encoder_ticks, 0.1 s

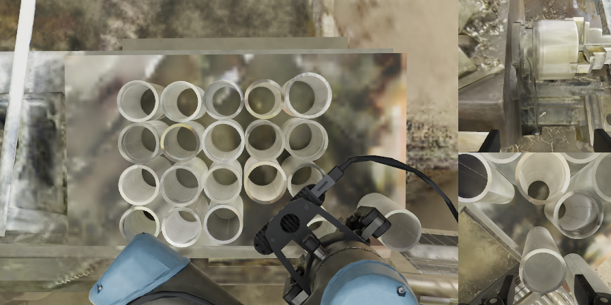R joints -129 -137 -46 -88 89 -84, 532 -891 191, 0 0 -100, 70 -71 0, 60. L joints -45 -54 -109 -86 72 41, 375 343 441, 48 -1 -88, -1 -100 0, 88. Camera 699 -793 1008, -7 2 -100, -1 -100 -2
581,491,1523,1047,3058,1091,60,1533,1431,802,1073,2864,2518,88

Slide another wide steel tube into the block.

580,488,1524,1044,3058,1091,60,1533,1431,802,1073,2864,2518,88
